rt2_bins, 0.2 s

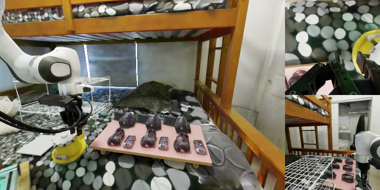R 305 137 181, -5 -8 -100, -53 84 -4, 34. Camera 217 -471 509, 57 77 -30, 80 -60 -2

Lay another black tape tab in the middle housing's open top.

0 96 150 112 127 132 142 156
